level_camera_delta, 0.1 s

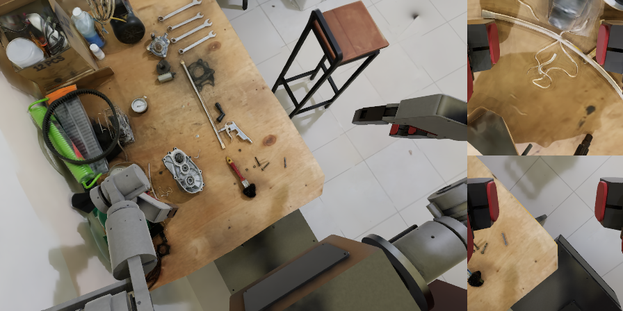R 433 756 234, -13 96 25, 95 19 -25, 106. L -280 1031 8, 0 100 0, -85 0 53, 106. Camera 1056, 1 98 18, 100 -1 0

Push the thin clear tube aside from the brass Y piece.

R500500500 L501502500500500500500
